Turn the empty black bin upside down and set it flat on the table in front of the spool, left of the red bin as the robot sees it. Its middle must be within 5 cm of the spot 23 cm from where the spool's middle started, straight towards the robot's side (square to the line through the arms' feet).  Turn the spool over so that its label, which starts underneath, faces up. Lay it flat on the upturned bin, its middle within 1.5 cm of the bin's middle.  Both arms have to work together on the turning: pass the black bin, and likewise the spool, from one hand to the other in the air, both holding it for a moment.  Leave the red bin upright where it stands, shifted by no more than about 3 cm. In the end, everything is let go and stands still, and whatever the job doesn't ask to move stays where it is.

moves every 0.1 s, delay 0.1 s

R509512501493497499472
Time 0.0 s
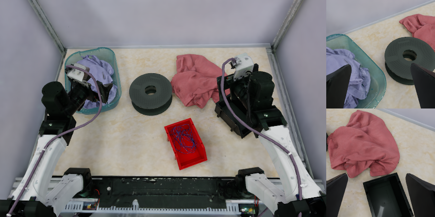C560 R554670378479532592594483528088 L436664379543511590590508456088

R517523503486495497472
R524533504480492496480
R525533504478489496500
R520531502478486496500
R518528499479485497500
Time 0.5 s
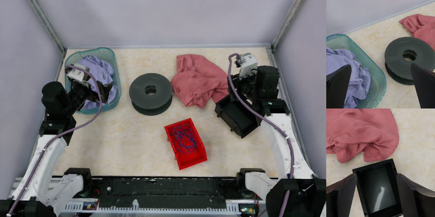C560 R563683380479552583594487532060 L436664379543511590590508456088

R517525499480484497500
R518527499480484497500
R511517498486487498500
R510516497487488499500
R508512497488489499500
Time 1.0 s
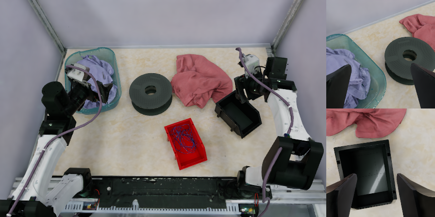C560 R572696381473574562589493546060 L436664379543511590590508456088

R511511500488490499500
R508508500491492500500
R506507497492493501500
R505503497494494501500
R505501500495494501500
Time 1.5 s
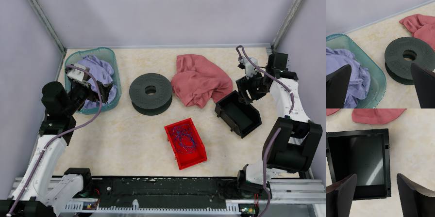C560 R577702381471582549585498553060 L436664379543511590590508456088

R504502501495495501500
R504502500495495501500
R504502499495496501500
R505501500496496501500
R505501499496497501500
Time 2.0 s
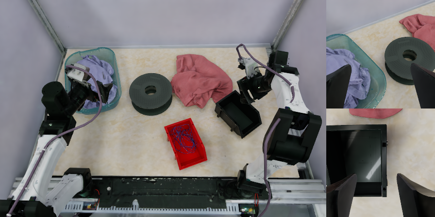C560 R579705381470586542582501557060 L436664379543511590590508456088

R504499499497497501500
R502497499498498501500
R501495500
R501494500
R501494500
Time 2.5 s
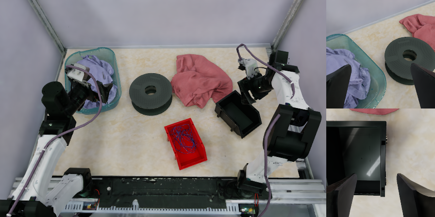C560 R580706381469587539581503558060 L436664379543511590590508456088

R501495500
R500496500
R499497500
R498499499
hold
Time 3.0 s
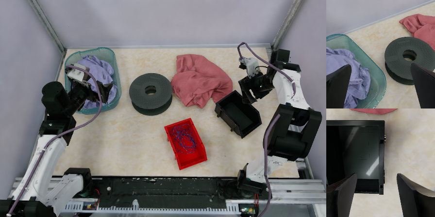C560 R580705381469587538581503558060 L436664379543511590590508456088

hold
hold
hold
hold
hold
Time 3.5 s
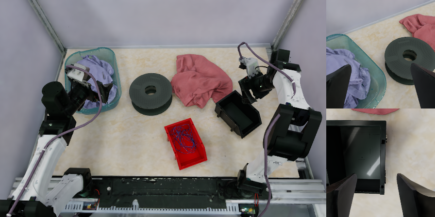C560 R580705381468587538581504559060 L436664379543511590590508456088

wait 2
R501514504496500497500
R502525507493500495500
R502532510490500493500
R504526509492500492500
R502519508495500491500
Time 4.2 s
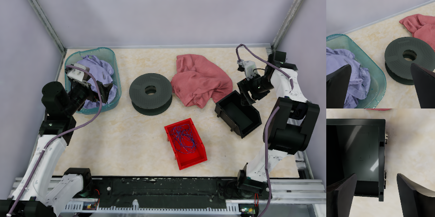C560 R580712382469590531581508558060 L436664379543511590590508456088

R503512506498500491500
R503512506498501492500
R502514504497501493500
R502515502496501493500
R501513502497501494500
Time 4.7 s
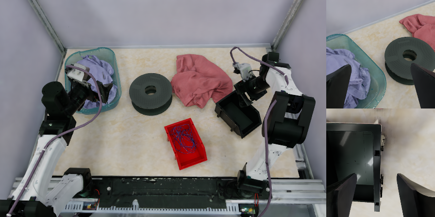C560 R581718383473592527580507559060 L436664379543511590590508456088

R501512501497501494500
R501512501497501494500
R500512500497501494500
R500510499497501495500
R500507499498501496500
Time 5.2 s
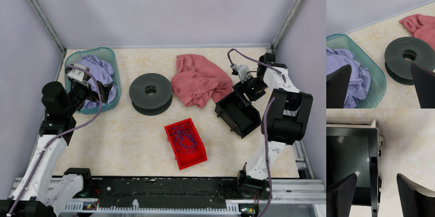C560 R581721384475594524580506559060 L436664379543511590590508456088

R500505499498502496500
R500505498498502496500
R500505498498502496500
R499505498498501496500
R499505498498501497500
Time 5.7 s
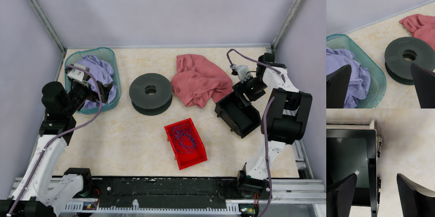C560 R581721384477594524581505559060 L436664379543511590590508456088

R499505498
R501504497
R501503497
R500501498
hold
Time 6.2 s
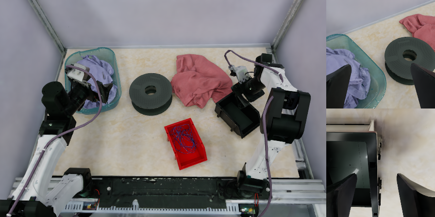C560 R581722383480595523581504558060 L436664379543511590590508456088

hold
hold
R500499500500499501460
R500499500500499501460
R500499500500499501460
R500499500500500501477
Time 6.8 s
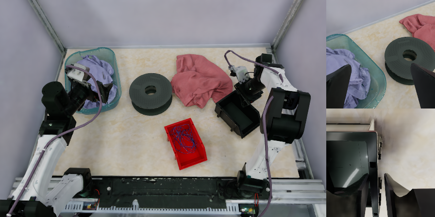C560 R581722383480595523581504558020 L436664379543511590590508456088

R499499500500500501482
R500499500500500500492
R500499500500500500492
R500499500500500500492
R500484500 L503499495498500496480
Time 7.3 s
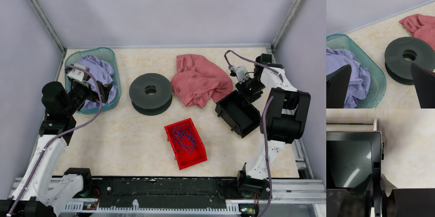C560 R581722383479595522581504558009 L436664379543511590590508456088

R500469500 L506498490497499492480
R500455501 L509497485496499488485
R500457502 L509497485496499489500
R497454500501500502492 L509498485495499488500
R494453497500501503492 L508500486493498487500
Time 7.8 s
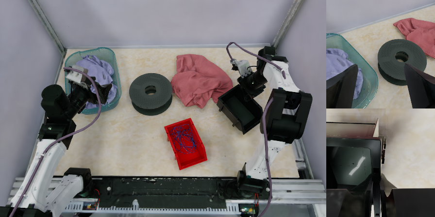C560 R581714385479595522581504558007 L438662376544509589590500456069

R492445498500502505494 L509502484492498485500
R492454499501502505500 L507502486493498487500
R480463502499506512500 L509501484492498484500
R470473505496509519500 L512501482491497482500
R461478511496513524496 L517500479489497478500
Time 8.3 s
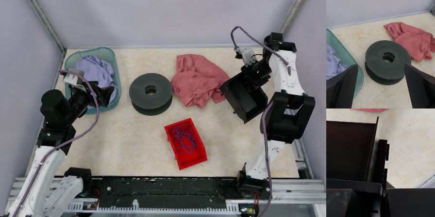C560 R580698387476594524582507556005 L441661371545508589589484457069

R455483516496514527496 L518499478489497476500
R451487513496515529496 L516499482488496475500
R448485514496514530496 L515501484487495475500
R447483515498515530496 L516501487487494475500
R447481518500515530496 L516499488487494475500
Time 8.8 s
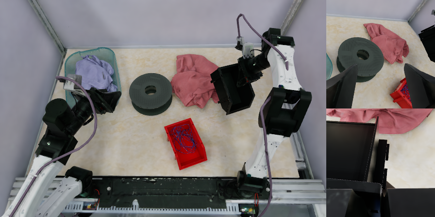C560 R567696391455586525585533541005 L449659362547506588581457459069

R446481518501515531496 L516499490488493475500
R445482514500515531496 L515498493488493475500
R444477512501515531496 L516497495488493475500
R444468512504515531496 L515495497489492475500
R443461512507515531496 L517492499490492475500
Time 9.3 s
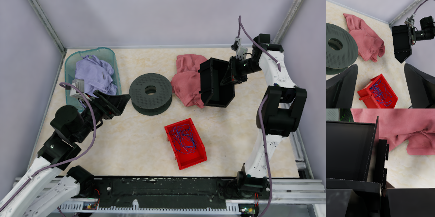C560 R551698394436571530577560520005 L458658356548506587566432468069

R443458512508515531496 L519492502491492474500
R443459511508515531496 L520491505491492474500
R444459511508514531496 L520489506491492473500
R445459509508514531496 L521487507492492473500
R446456508509514531496 L522485507493492472500
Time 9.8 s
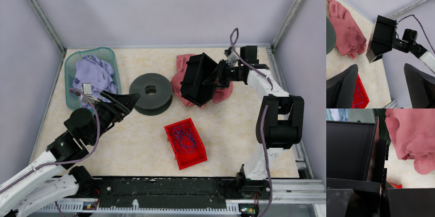C560 R532696394426552543559581504005 L468658355546507588548414482069

R460456509510511524496 L514484507496493478500
R461454508511511524496 L514482508496493478500
R462453509511514523496 L515481508496494477500
R469459506511512519496 L514479506497495479500
R466459502510513520496 L517477506497496478500
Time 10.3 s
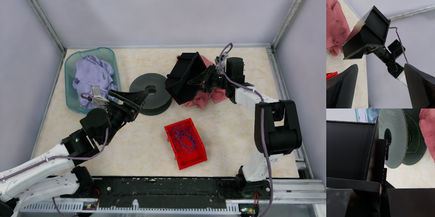C560 R515694393421533552536593495005 L476660357543507590530405493069

R469456504511513520496 L516475508497496479500
R471458503511514520496 L517471507498496478500
R479459504511511516496 L511473506500497482500
R484459506512511515496 L509475504500497484500
R489462507511511514496 L507477504500497485500
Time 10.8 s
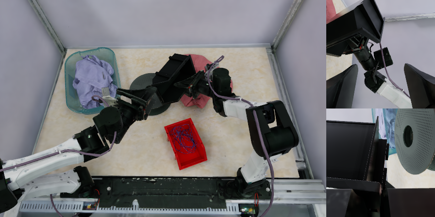C560 R503691390422521559520598492005 L483659359542507590515401501069

R488467503510510513496 L509478504500497486500
R487471501509508512496 L509480504500498488500
R489473501509507511496 L507480503501498489500
R491475503508507510496 L506479503501498489500
R493478503508507510496 L506479502501498490500
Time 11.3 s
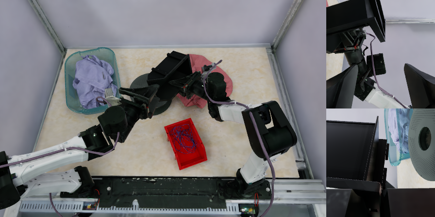C560 R498687390425513565511599493005 L486658360541506591506400504069

R492479502507507509496 L506480502501498490500
R493479501507506509496 L505481502501498491500
R496479501507505507496 L504482502501498492500
R499479502508504507496 L502483502502499493500
R501480503507504506496 L501482501502499494500
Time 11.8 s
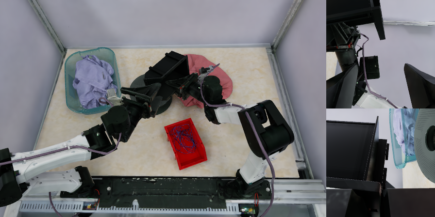C560 R495686389427509567506600493005 L487657361540505591501400505069

R501481502507504505496 L501483500502499495500
R501482502507503505496 L501485500502499495500
R500482501507503504496 L501485500502499495500
R500482501507502504496 L501487500502499496500
R500484500506502503496 L500491500
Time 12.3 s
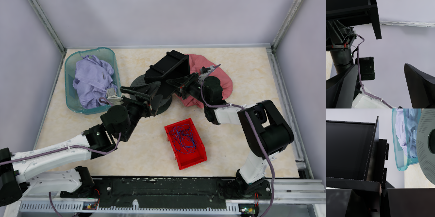C560 R495685390428507569504600494005 L488655361540503592498400504069

R500487500505501503496 L500496501
R500491500504501502496
R500493499
R500496499
hold
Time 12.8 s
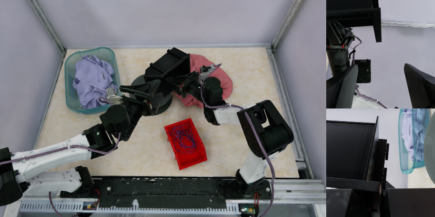C560 R495682390429501571501600499005 L488653361539501592496400503069

hold
hold
L499500504499507499500
L498500509498513498500
L497500512497520497500
L498500511496524496500
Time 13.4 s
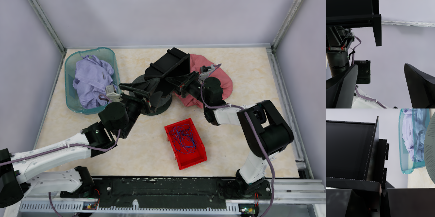C560 R495682390429501571501600499005 L487653364542502591495400504069

L504501507496526496500
L510501504497525496500
L513501502497522497500
R500502500 L514502501498516498500
R500502500 L512498501500511498500
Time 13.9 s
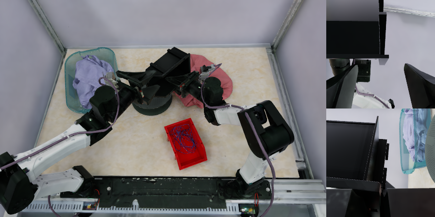C560 R495681390429500571501600500005 L485655371559504580493401511069

R500502500 L509494502502507498500
L506493505502505498500
L503494507502503498500
L502494508502502498500
L502494506502502498500
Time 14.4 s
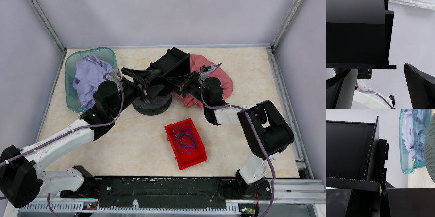C560 R495682390429501571501600499005 L489656373565505576493401513069

L501494504502501498500
L499493502503501498500
L498492501503501498500
L498493501502501498500
L498495500
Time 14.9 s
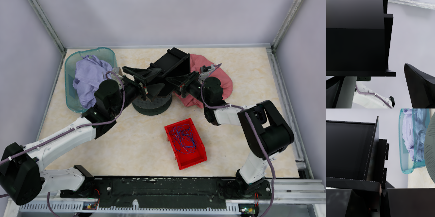C560 R495682390429501571501600499005 L489656374565504576493401512069

L499496500
L500497499
L500498499
hold
hold
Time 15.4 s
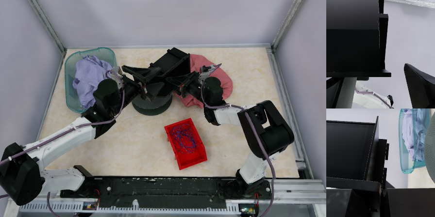C560 R495682390429501571501600499005 L489654374566503575491401511069

hold
L500500500500500500460
L500500500500500500460
L500500500500500500460
L499500500500500500470
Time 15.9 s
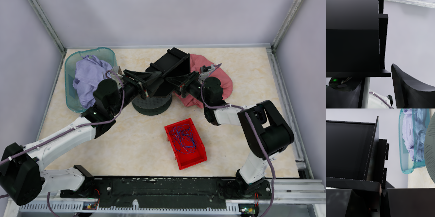C560 R495682390429501571501600499005 L489654374566502575491401511028

L500500500500500500475
L500501500500500500490
L500501500500500500492
L500501500500500500492
L500501500500500500492
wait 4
R500500500500500500540
R500500500500499500540
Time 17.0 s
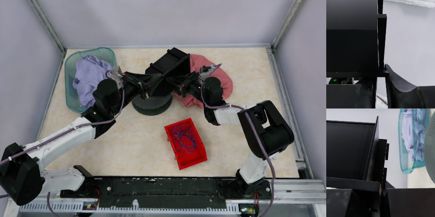C560 R495682390429501571501600499007 L489654374566502575491401511010

R500500500500500500533
hold
hold
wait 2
R511499490
R522499480
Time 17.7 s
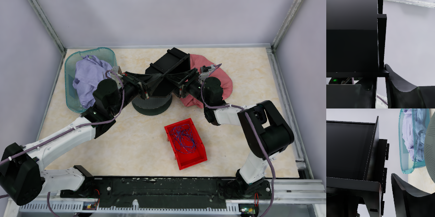C560 R495682390429501571501600499043 L489654374566502575491401511010

R532498471
R536495468
R537495469
R535499468
R534498478502493495500 L498507492503500508492
